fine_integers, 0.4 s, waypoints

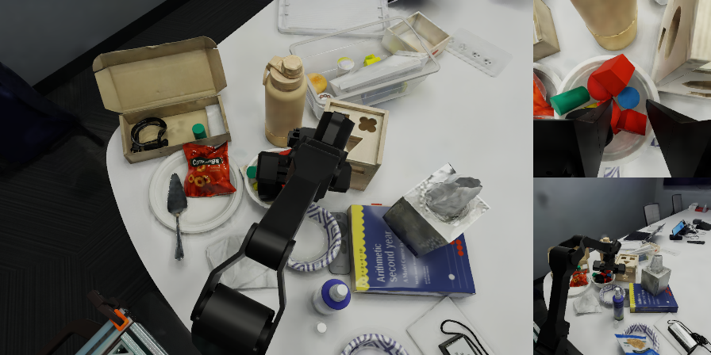R 448 173 87, 27 37 -89, 60 -79 -14, 39. Camera 156 3 761, 32 29 -90, 66 -75 0
44834,17348,8719,-26815,-8510,-5512,3896

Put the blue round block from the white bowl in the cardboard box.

45202,18020,6073,-26564,-9247,-5668,4030
